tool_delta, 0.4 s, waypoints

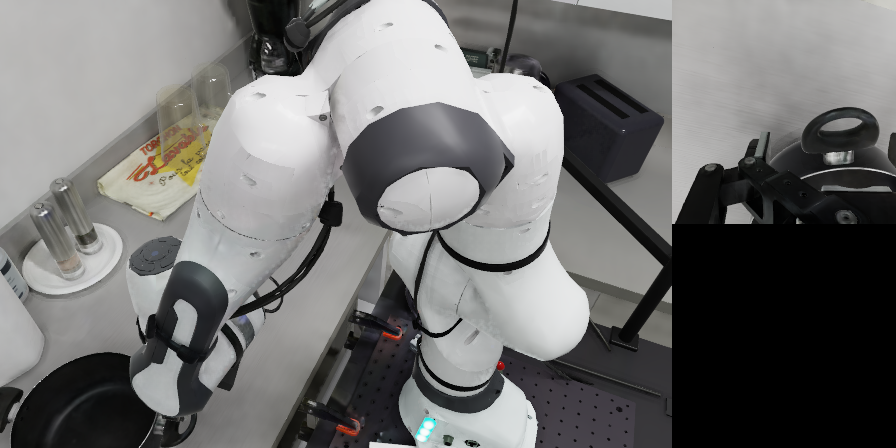R -239 823 424, -5 100 -2, -17 -3 -98, 87. Camera 984, 0 71 71, 100 0 0

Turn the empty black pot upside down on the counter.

R499530507503499490501
